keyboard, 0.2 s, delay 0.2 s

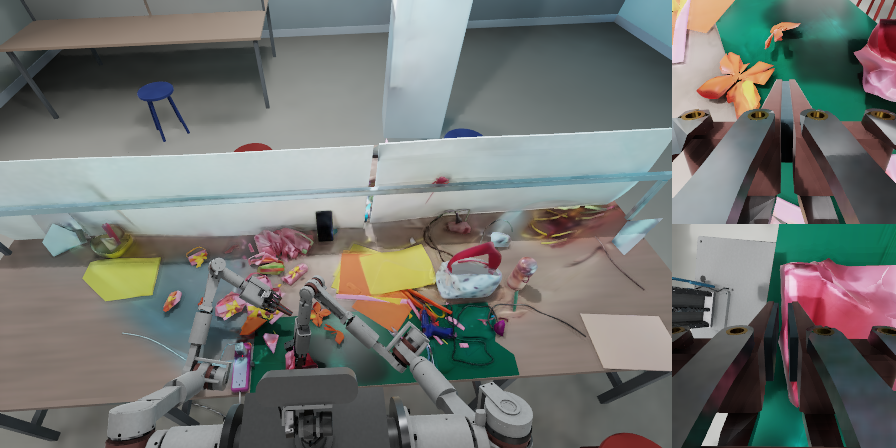R -159 1239 403, -15 89 -42, -24 38 89, 6. L -208 1214 602, 77 58 -26, -32 0 -95, 0. Camera 1306, -2 76 65, 100 2 0

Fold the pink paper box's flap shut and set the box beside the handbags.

R> r6 w9 k1 e5 x3 L> a1 f2 s1
